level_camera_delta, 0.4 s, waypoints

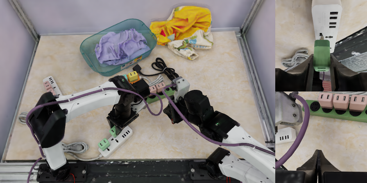R 73 796 372, -59 52 62, 80 26 55, 0. L -124 856 319, -9 99 -10, 69 -1 -72, 26. Camera 951, -4 87 50, 100 5 0

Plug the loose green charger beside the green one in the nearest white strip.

R500500500500500500500 L489506493498498505474
